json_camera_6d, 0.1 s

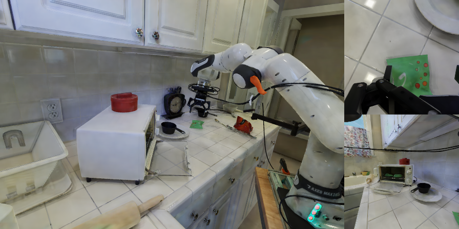R 163 1 1121, -25 97 -7, -93 -22 30, 88. Camera 435, 6 -95 -31
{"arm": {"position": [0.163, 0.001, 1.121], "rotation": [-0.273, -0.134, -0.953, -0.930, -0.216, 0.297], "gripper": 0.088}}

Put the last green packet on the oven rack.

{"arm": {"position": [0.179, 0.001, 1.136], "rotation": [-0.220, -0.098, -0.971, -0.961, -0.147, 0.233], "gripper": 0.088}}
